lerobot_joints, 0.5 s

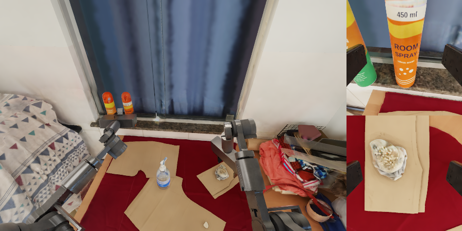R joints 138 -102 -89 -68 -24 108 56, 554 -269 114, 15 -22 -96, -84 -54 -1, 94. L joints -116 -96 121 -77 38 46 -50, 822 280 258, 94 3 -33, 3 -100 0, 85. Torso joints 400. Base. Camera 55 -2 829, 79 0 -61, 0 -100 -1
{"right_j1.pos": 138.2, "right_j2.pos": -102.3, "right_j3.pos": -89.1, "right_j4.pos": -68.2, "right_j5.pos": -24.2, "right_j6.pos": 108.0, "right_j7.pos": 55.8, "right_grip.pos": 100, "left_j1.pos": -116.3, "left_j2.pos": -95.7, "left_j3.pos": 121.2, "left_j4.pos": -76.7, "left_j5.pos": 38.2, "left_j6.pos": 46.1, "left_j7.pos": -49.6, "left_grip.pos": 90, "t1.pos": 400.0, "forward.pos": 0.0, "left.pos": 0.0, "turn_left.pos": 0.0}

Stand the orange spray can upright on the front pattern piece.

{"right_j1.pos": 138.2, "right_j2.pos": -102.3, "right_j3.pos": -89.2, "right_j4.pos": -68.2, "right_j5.pos": -24.2, "right_j6.pos": 108.0, "right_j7.pos": 55.8, "right_grip.pos": 100, "left_j1.pos": -118.2, "left_j2.pos": -96.4, "left_j3.pos": 120.5, "left_j4.pos": -71.8, "left_j5.pos": 39.3, "left_j6.pos": 43.8, "left_j7.pos": -51.4, "left_grip.pos": 89, "t1.pos": 400.0, "forward.pos": 0.0, "left.pos": 0.0, "turn_left.pos": 0.0}
